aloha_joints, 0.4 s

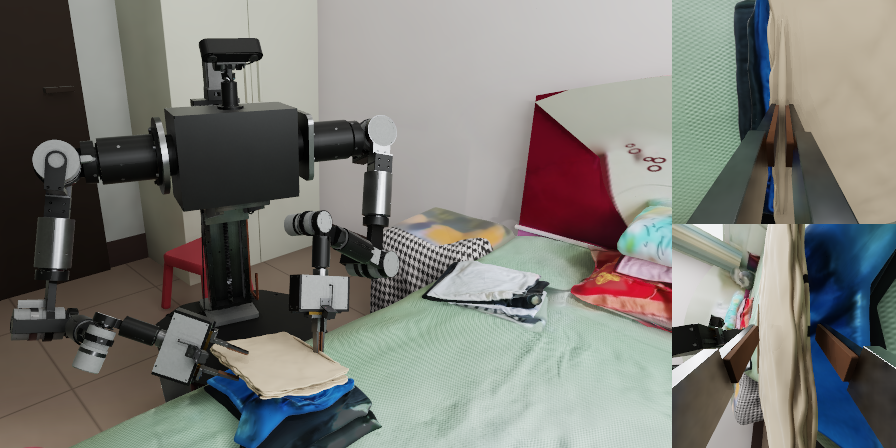R joints 110 -78 -101 -92 70 64 12, 551 -141 116, 42 83 -36, 21 -47 -85, 51. L joints -113 -104 156 -103 2 104 -78, 551 49 108, 41 -22 -88, 12 -95 29, 5. Torso joints 328. Base. Camera 1530 -364 798, -85 40 -34, 42 91 0
[-1.976, -1.822, 2.718, -1.799, 0.040, 1.814, -1.366, 0.07, 1.919, -1.353, -1.770, -1.607, 1.225, 1.120, 0.201, 0.69, 0.328, 0.000, 0.000, 0.000]

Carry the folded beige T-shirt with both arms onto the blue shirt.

[-2.024, -1.905, 2.742, -1.660, 0.053, 1.916, -1.369, 0.00, 1.950, -1.314, -1.775, -1.665, 1.091, 1.178, 0.253, 0.60, 0.328, 0.000, 0.000, 0.002]
